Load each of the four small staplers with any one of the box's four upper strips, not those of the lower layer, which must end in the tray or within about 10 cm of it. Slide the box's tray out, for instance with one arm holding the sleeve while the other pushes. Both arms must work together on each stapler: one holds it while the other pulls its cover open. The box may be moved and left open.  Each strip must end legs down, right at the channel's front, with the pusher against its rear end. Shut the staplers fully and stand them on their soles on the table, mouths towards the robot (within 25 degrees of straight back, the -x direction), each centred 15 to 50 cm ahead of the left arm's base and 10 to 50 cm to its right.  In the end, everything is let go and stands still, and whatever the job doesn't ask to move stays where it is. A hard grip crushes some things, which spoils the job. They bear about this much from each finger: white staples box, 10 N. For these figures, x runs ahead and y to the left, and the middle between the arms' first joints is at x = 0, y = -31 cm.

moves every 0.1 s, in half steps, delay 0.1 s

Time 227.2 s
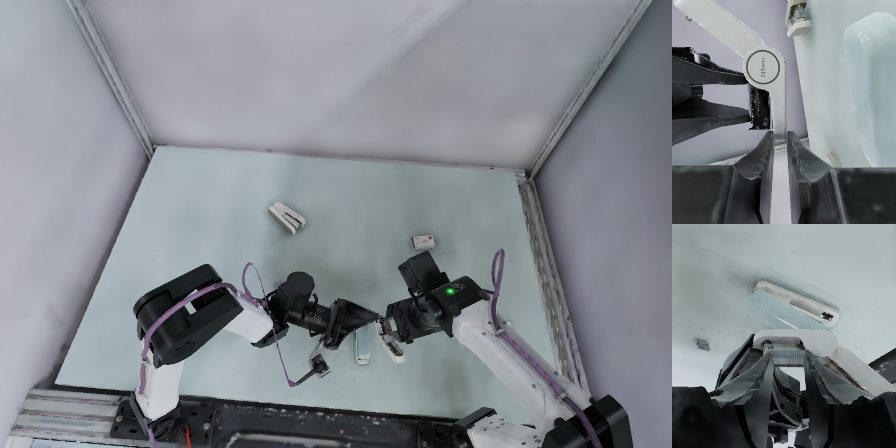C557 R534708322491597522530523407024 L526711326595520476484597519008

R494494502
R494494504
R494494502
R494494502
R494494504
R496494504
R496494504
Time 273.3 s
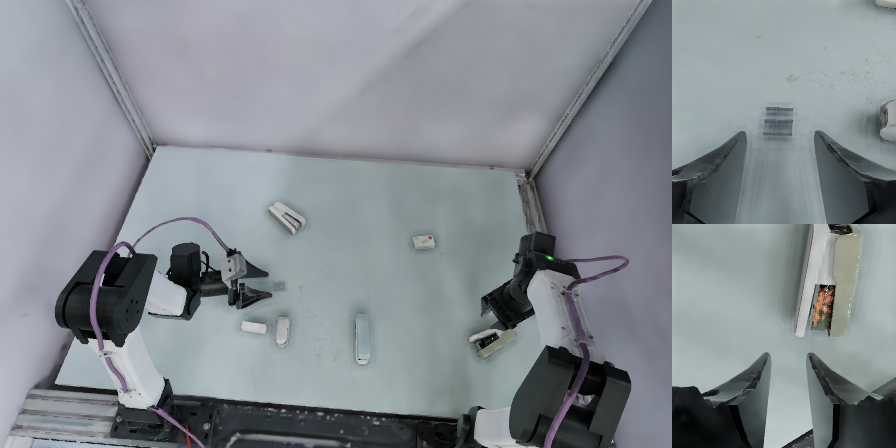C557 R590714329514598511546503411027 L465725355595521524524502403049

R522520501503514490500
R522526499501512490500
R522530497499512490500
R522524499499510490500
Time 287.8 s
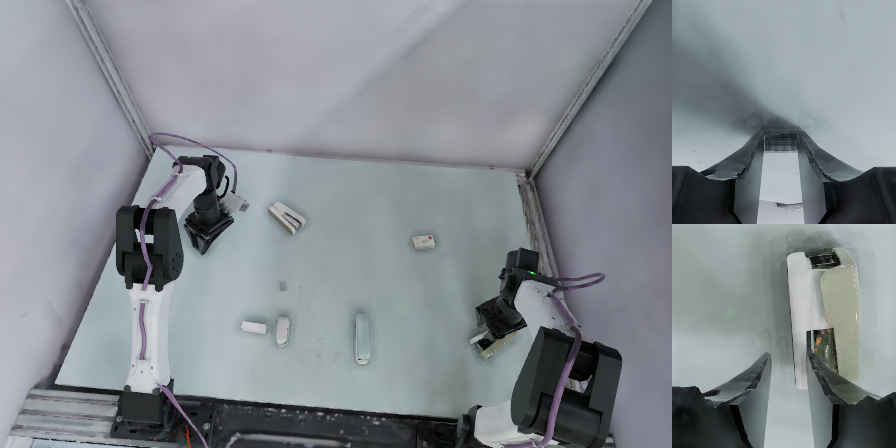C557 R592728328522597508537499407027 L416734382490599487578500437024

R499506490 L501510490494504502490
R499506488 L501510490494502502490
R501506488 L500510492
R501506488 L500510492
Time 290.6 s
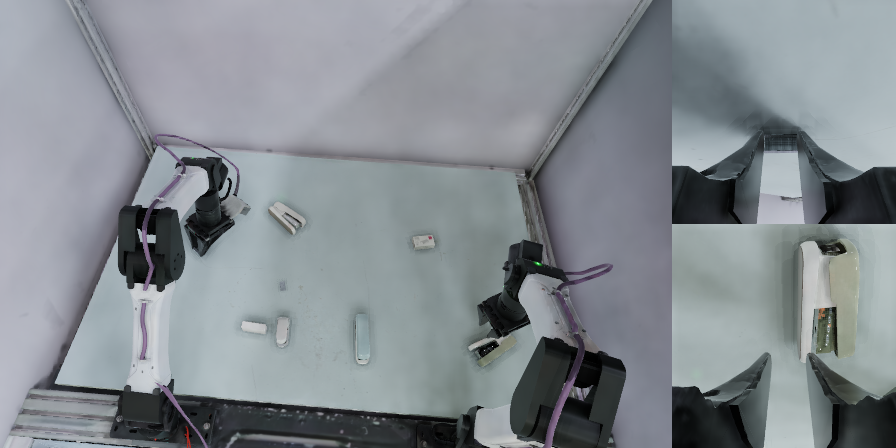C557 R590721325520598503539495408027 L416734381487598486576501435024

R505474510506504496500 L504508500
R505474512506504494500 L504508500
R507474514506504494500 L502508500
R507476514508502496500 L502508500
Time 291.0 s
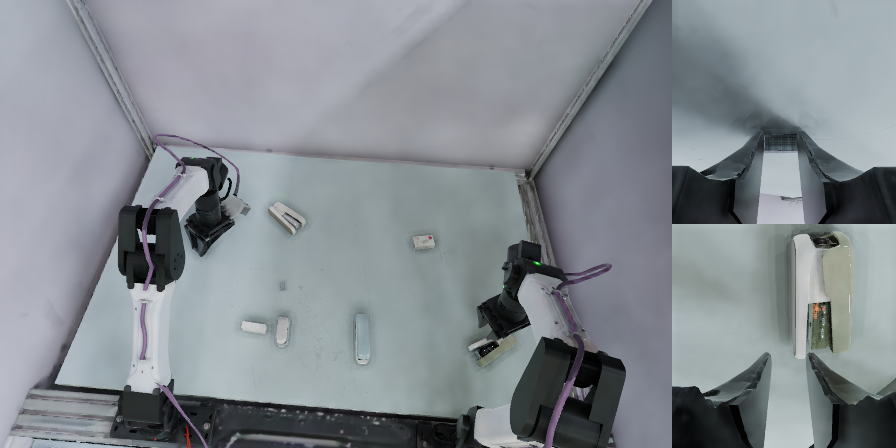C557 R590720324520598501538493408027 L416734381487598486576500435024

R505480512508502496500 L502508500
R502488504 L504508500
R502494502 L502508500
L502508500
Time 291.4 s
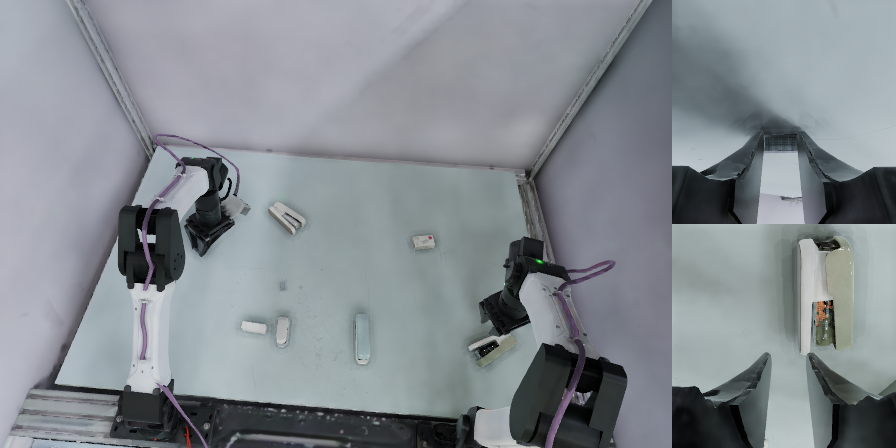C557 R590718326523597504537495407027 L416734381487598486576500435024

L502508500
L504508500
L504508500
R500516496498496500500 L502508500
R502532492496492498500 L502508500
R501542482494490496500 L502508500
R498552472490490499500 L504508500
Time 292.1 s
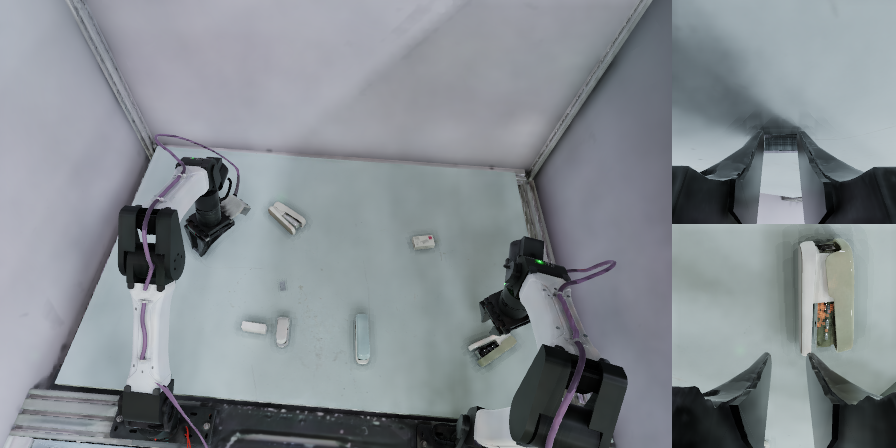C557 R591718326523597505537496407027 L416734381487598485576500435024

R497544474490492499500 L502508500
R497534482492492500500 L502508500
R499530486494494500500 L502508500
R499534486494494500500 L504508500
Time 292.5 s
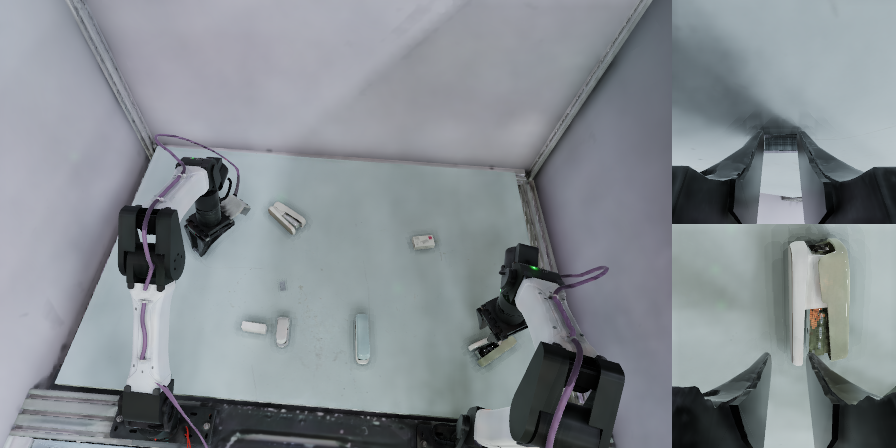C557 R590722324524597503539493408027 L416734381487598485576500435024

R499540486494496500500 L504508500
R501536488494496500500 L504508500
R501536488494496500500 L502508500
R501534488494496500500 L502508500
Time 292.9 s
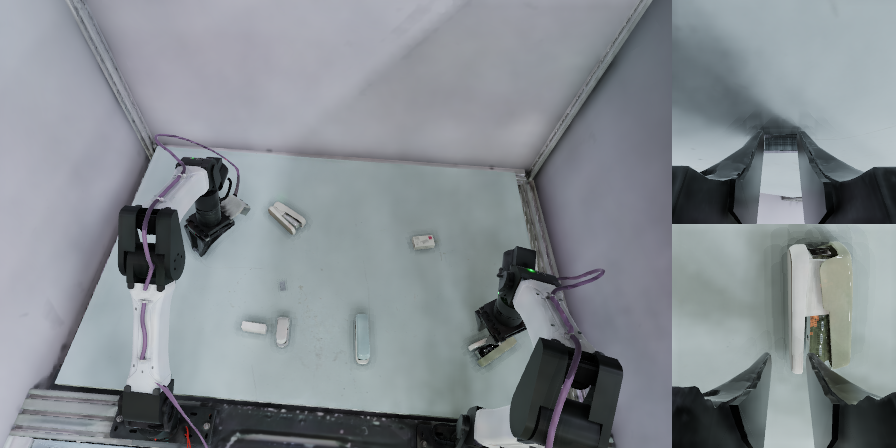C557 R590724323524597503539493408027 L416734381487598485576500435024

R501532486494496500500 L502508500
R501534482494498502500 L504508500
R501534480492498502500 L504508500
R501530480492498502500 L504508500
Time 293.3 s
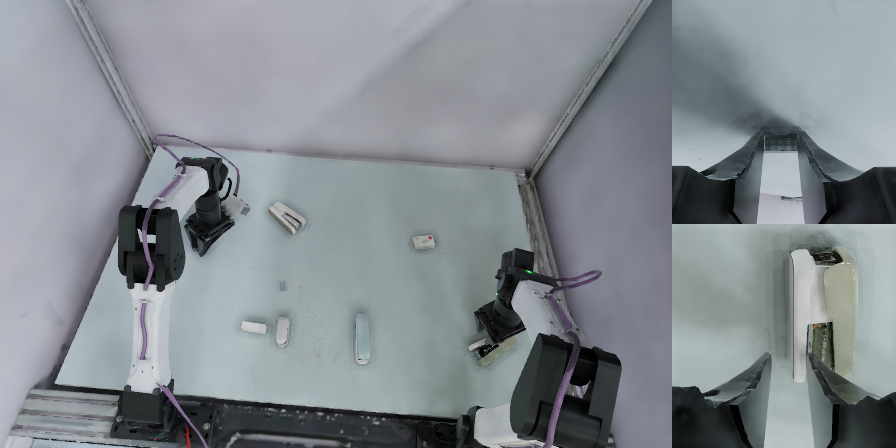C557 R590727323524597502539493408027 L416734381487598485576500435024

R499526482492496502500 L502508500
R499520484494496502500 L502508500
R499518484494496502500 L502508500
R497518484494496502500 L504508500
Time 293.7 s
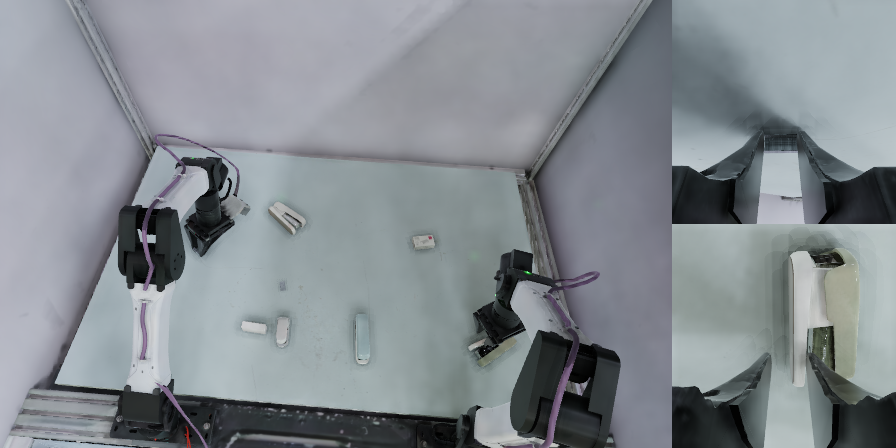C557 R590728323524597502539492408027 L416734381487598485576500435024

R497518482494496502500 L504508500
R497516484494498502500 L504508500
R497516486494498502500 L502508500
R497516486 L502508500
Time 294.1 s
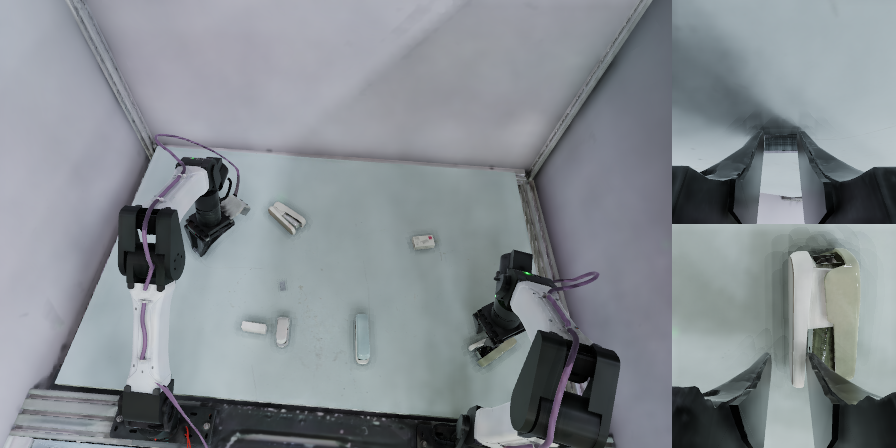C557 R590728323524597502540492409027 L416734381487598485576500435024

R497516486 L502508500
R497516486 L504508500
R497516486 L504508500
R497516486 L504508500
R497516486 L502508500
R497516486 L502508500
R497516486 L502508500
R497502488492498502500 L504508500
R498490492490498503500 L504508500
R499490486492498502500 L504508500
R503492480496500500500 L502508500
R503492482 L502508500
R503492484 L504508500
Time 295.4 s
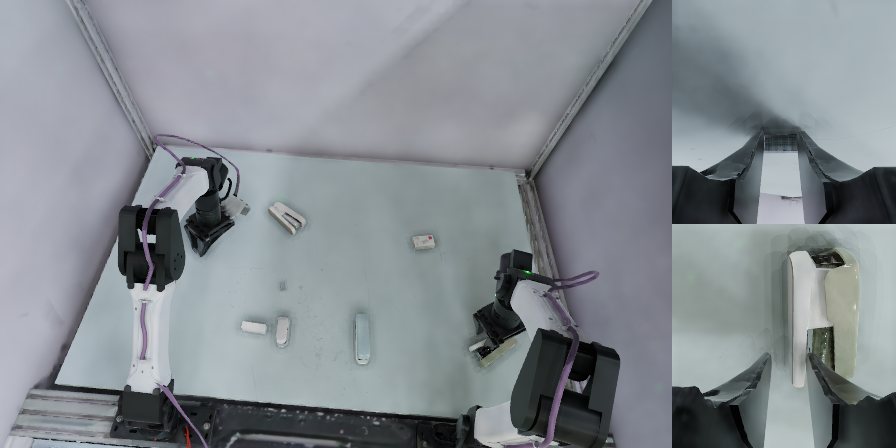C557 R591728322523597501541491409027 L416734381487598485576500435024

R504500492 L504508500
R504508498502500500500 L504508500
R502512498 L502508500
R502514496500500500500 L502508500
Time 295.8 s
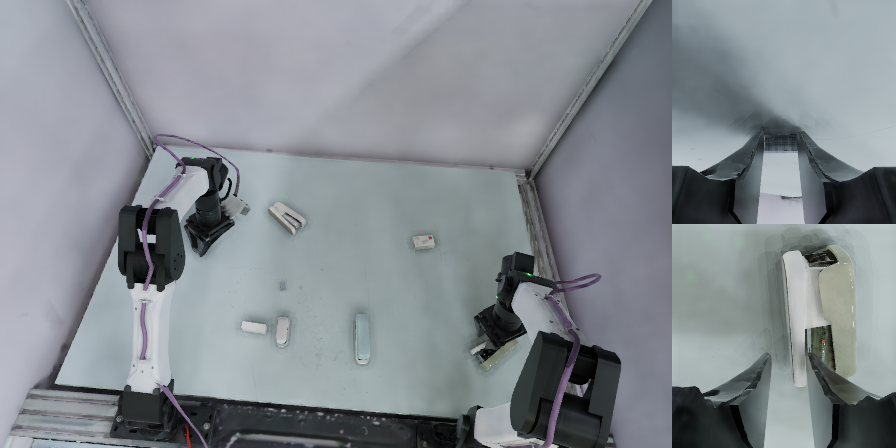C557 R591728321524597501541491409027 L416734381487598485576500435024

R502516494 L502508500
R500516492 L504508500
R500516492 L504508500
R500516492 L504508500
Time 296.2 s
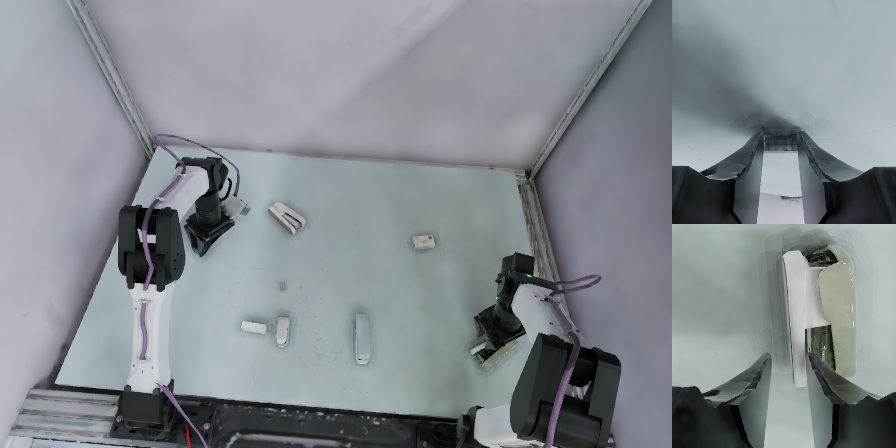C557 R591728321524597501541491409027 L416734381487598485576500435024

R500516492496500502474 L502508500
R500516492496500502474 L502508500
R498516498498502502483 L504508500
R496518504502502504491 L504508500
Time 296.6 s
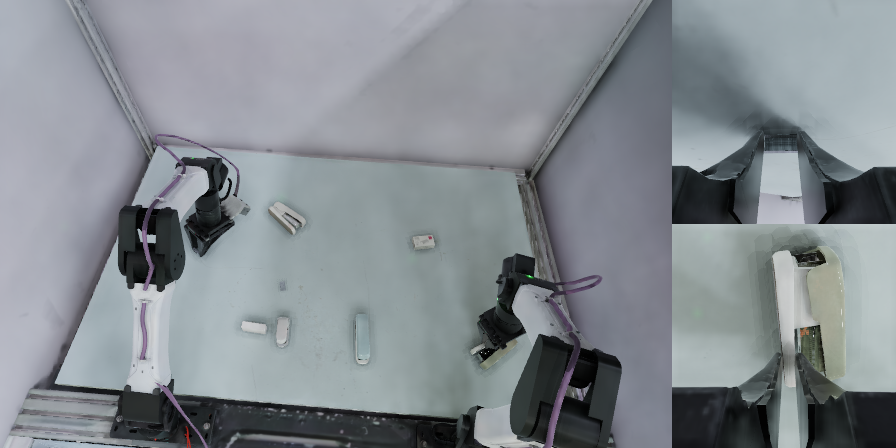C557 R591728320525597500541489410010 L416734381487598485576500435024

R496518504502502504491 L504508500
R496518504500502504491 L502508500
R492506496498502504491 L502508500
R489492487494504506491 L504508500
R494480496498504504491 L504508500
R496470504502502504491 L504508500
R496470508 L502508500
R499472514506502502491 L504508500
R499474518508502502491 L504508500
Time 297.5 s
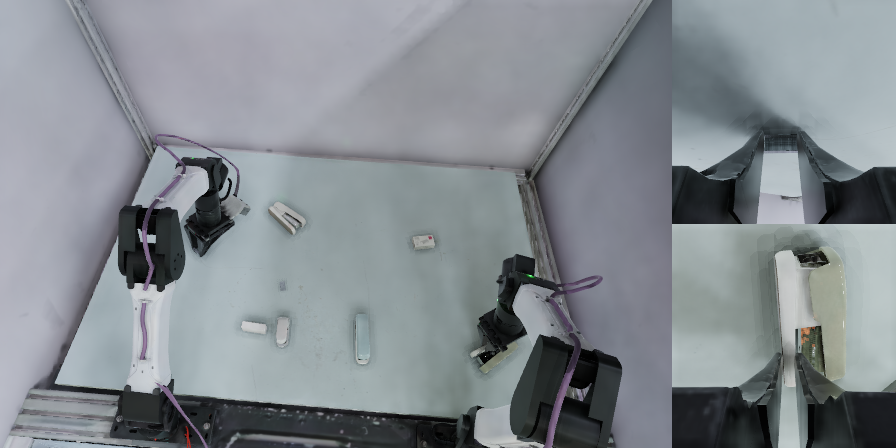C557 R591727318524597497542487410010 L416734381487598485576500435024

R499478518508502502491 L504508500
R499478520508502502491 L502508500
R501478520508502502491 L502508500
R499480518508502502491 L504508500
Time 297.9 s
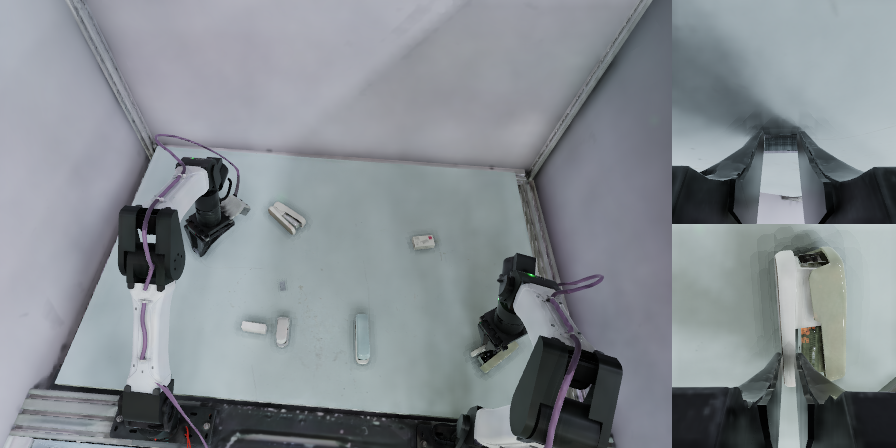C557 R591726318524597497542487410010 L416734381487598485576500435024

R499488512506502502491 L504508500
R496496502 L504508500
L502508500
L504508500
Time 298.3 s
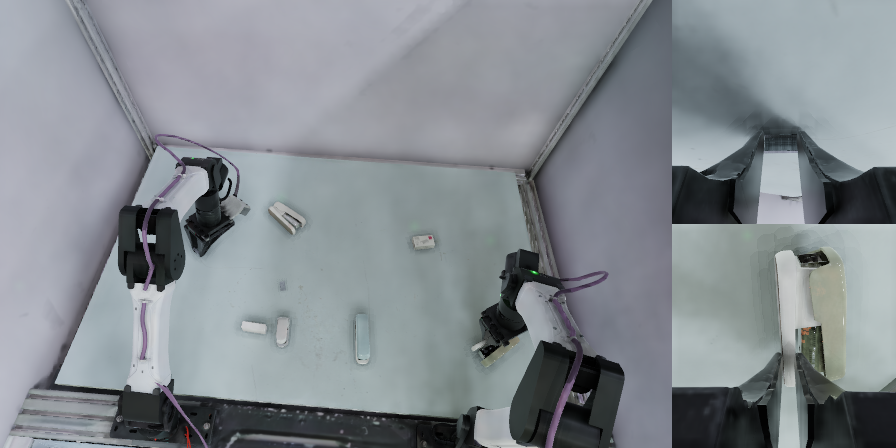C557 R591724320523597500542490410010 L416734381487598485576500435024

L504508500
L504508500
L504508500
L504508500
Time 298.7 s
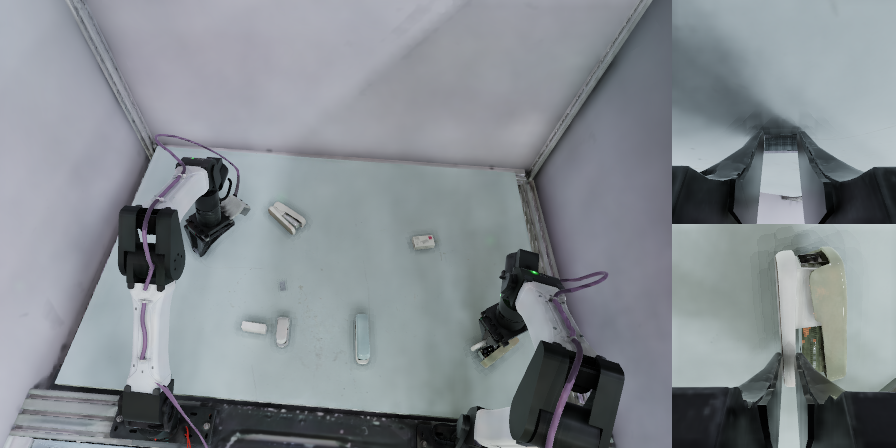C557 R591724320523597500541490409010 L416734381487598485576500435024

L504508500
R502510504502500498491 L502508500
R504518508 L502508500
R504518508 L502508500
R502524504 L504508500
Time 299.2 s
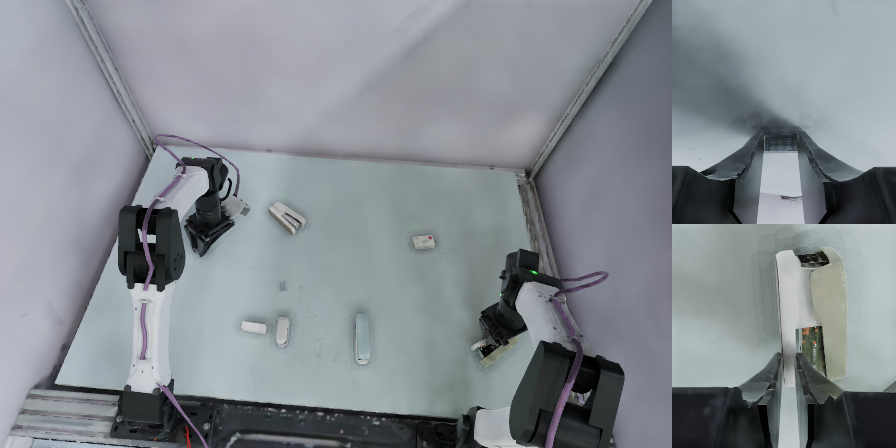C557 R591724321523597501541491409010 L416734381487598485576500435024

R500530496 L504508500
R500532492 L504508500
R497534488 L504508500
R497534488 L504508500
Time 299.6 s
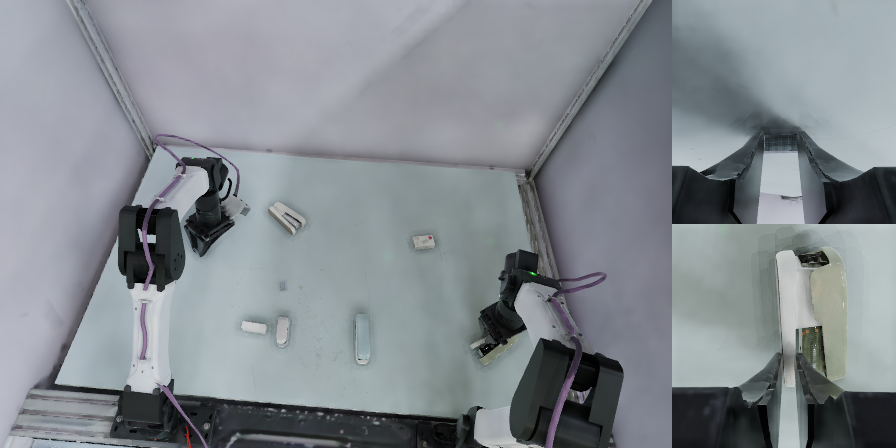C557 R591726322524597502541492409010 L416734381487598485576500435024

R497532488494500500491 L504508500
R497528490 L504508500
R500522492 L504508500
R500518492 L504508500
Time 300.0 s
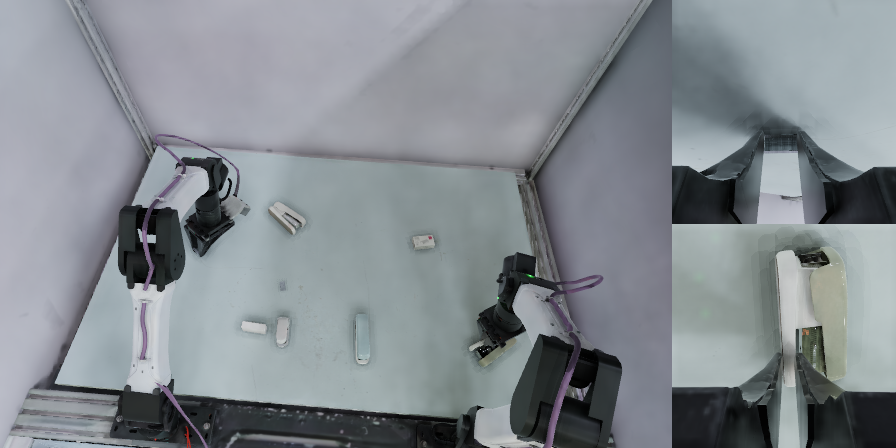C557 R591728321523597501540492409010 L416734381487598485576500435024

R500516492 L504508500
R500516492 L504508500
R500516492 L502508500
R500516492496500500518 L502508500
R500516492496500500518 L504508500
R500516492496500500517 L504508500
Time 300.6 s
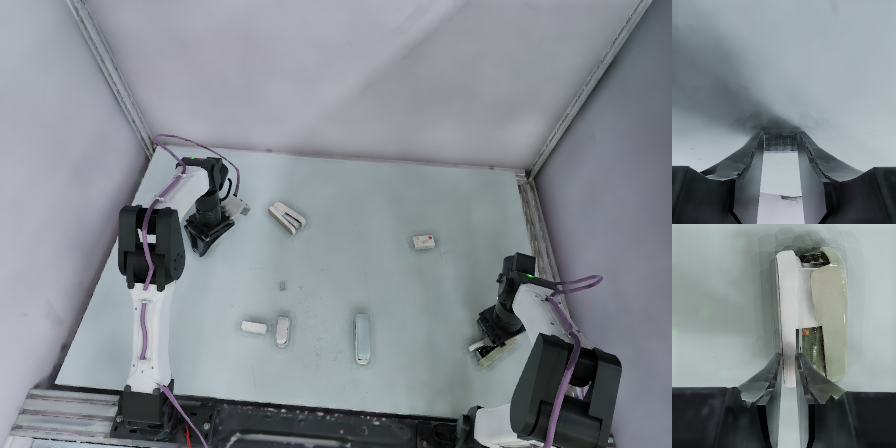C557 R591728322523597502540492409018 L416734381487598485576500435024

R499514484492500500500 L504508500
R499512482492498498500 L504506500
R499512482492500498500 L504508500
R501512482492500498500 L504508500
R501512482492500498500 L504508500
R499512482492500498500 L504508500
R499512482492498498500 L504508500
R499512482492498498500 L502508500
R501512482492500498500 L502508500
R501512482492500498500 L504508500
R501512482492500498500 L504508502
R499512482492498498500 L504508500
R499512482492498498500 L504508500
R499512482492500498500 L504508502
R501512482492500498500 L504508502
R501512480492500498500 L504508500
R501512480492500498500 L504506502
R499508476490498499500 L504506502
R497502474488498501500 L504508502
R495496472488498501500 L504506502
R492488470486498501500 L504506500
R492478470486496501500 L504506502
R493468474488496501500 L504508502
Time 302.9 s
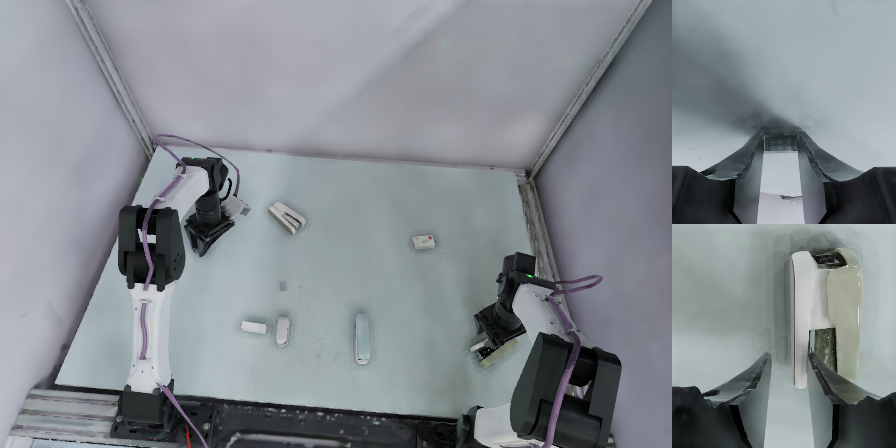C557 R591728323523597503540493409027 L416734381487598485576500435024

R493442480492498498500 L504508502
R496416498500500496500 L502508502
R499424510506500496500 L502508500
R499446512506500496500 L504508500
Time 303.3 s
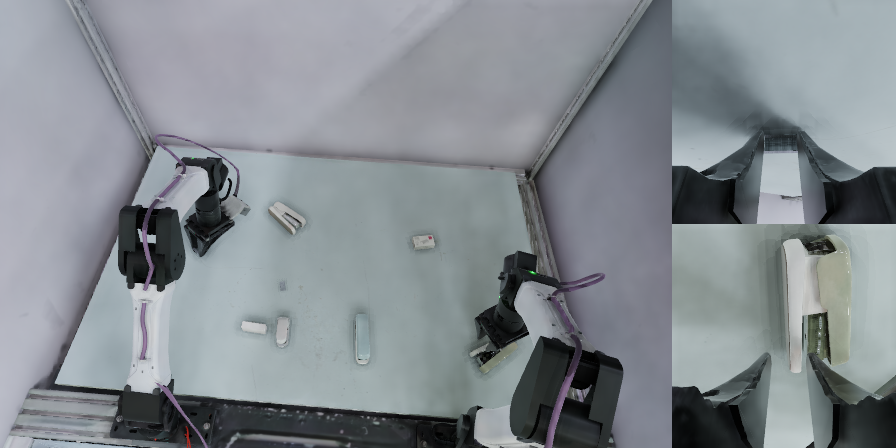C557 R590724320521598498540490409027 L416734381487598485576500435024

R498472498 L504506502
R498482496 L504508502
R498482498 L504508502
R498482500 L504506502
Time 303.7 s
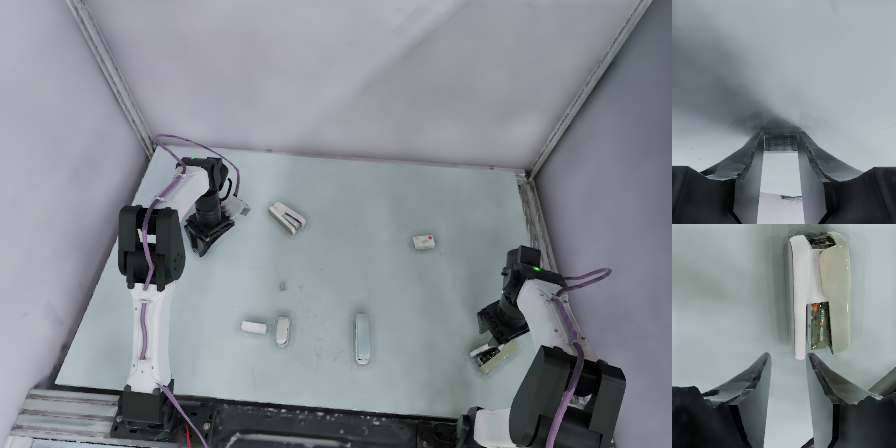C557 R590721321522598500540491409027 L416734381487598485576500435024

R498482500 L504508500
R500482500 L504506502
R500482502 L504506502
R504484504 L504506502
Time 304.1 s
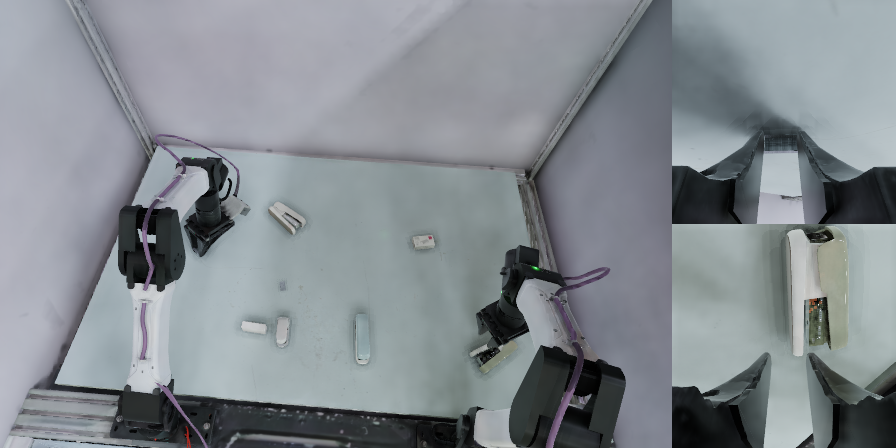C557 R589720320522598499540490409027 L416734381487598485576500435024

R502488504 L504508502
R502492502 L504508502
L504508502
L504508500
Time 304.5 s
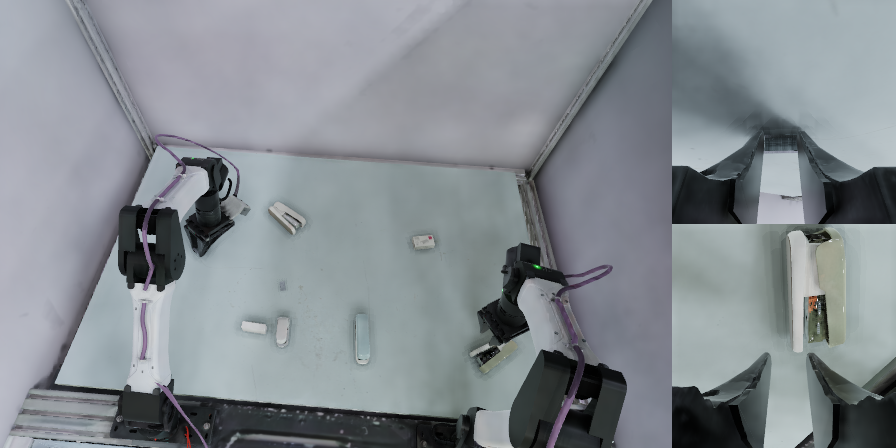C557 R589718320523597499540490409027 L416734381487598485576500435024

L504508502
L504508502
R502514504504496500500 L504508502
R506528504506490500500 L504506502
R506536496504490500500 L504506502
R503544484500490502500 L504508502
R501538482498492502500 L504508500
